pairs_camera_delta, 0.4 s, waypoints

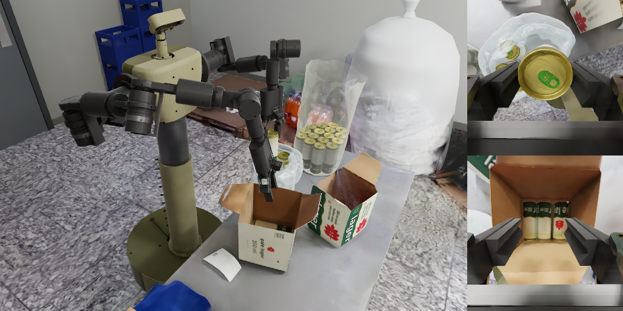R 125 121 1073, 26 83 49, -29 55 -79, 54. L 147 -71 1286, 3 87 48, -80 31 -51, 54. Camera 982, 0 -83 -56

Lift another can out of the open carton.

R: position x=+6 y=+130 z=+91 rotation rx=+10.6 ry=+0.4 rz=-1.2 grip=+2 | L: position x=-2 y=+106 z=+24 rotation rx=+3.8 ry=-0.6 rz=+1.2 grip=-13
